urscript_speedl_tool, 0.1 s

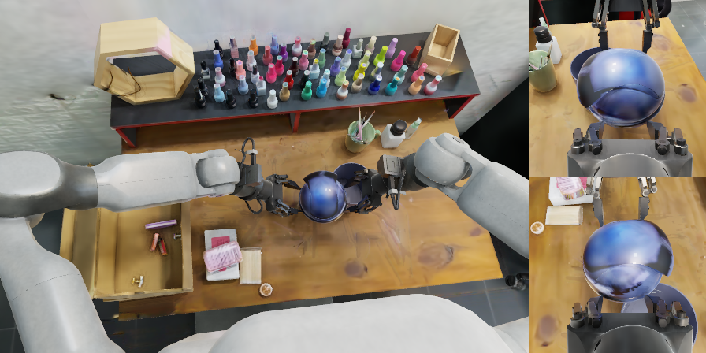R 216 913 266, -40 92 1, 0 -1 100, 63. L 92 927 265, 71 71 2, 2 0 -100, 63. Camera 1070, 0 94 34, 100 0 0

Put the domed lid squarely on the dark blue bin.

speedl(in_tool([-0.038, 0.029, -0.026, 0.02, -0.02, -0.04]), a=5) # right
rq_move(77) # right
speedl(in_tool([0.037, -0.019, 0.026, 0.04, 0.07, -0.08]), a=5) # left
rq_move(77) # left
